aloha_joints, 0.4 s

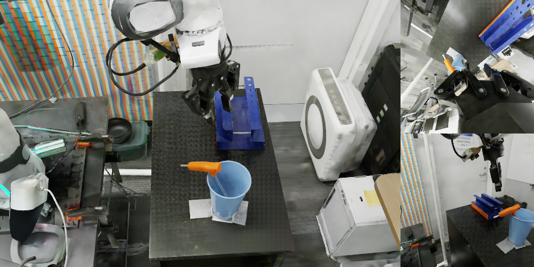R joints 7 -13 -5 -140 -17 138 62, 506 -14 208, 20 -16 -97, 75 66 5, 46. Camera 437 -536 804, 4 62 -78, 100 -5 1
[0.119, -0.224, -0.091, -2.445, -0.301, 2.415, 1.089, 0.52]

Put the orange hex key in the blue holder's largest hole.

[0.080, -0.402, -0.168, -2.624, -0.412, 2.544, 0.827, 0.52]
